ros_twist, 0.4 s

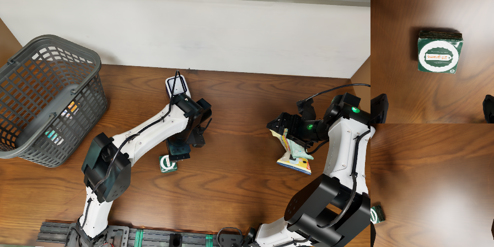R 345 -326 198, 37 45 -82, -10 -85 -51, 91. L 281 28 123, -8 21 -97, -94 -34 0, 76. Camera 1 -30 847, 48 2 -88, 7 -100 1

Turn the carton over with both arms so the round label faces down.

right_twist: {linear: {x: 0.000, y: 0.000, z: 0.000}, angular: {x: 0.00, y: 0.00, z: 0.00}}
right_gripper: {position: 0.092}
left_twist: {linear: {x: -0.001, y: -0.001, z: -0.002}, angular: {x: 0.02, y: 0.00, z: -0.01}}
left_gripper: {position: 0.075}
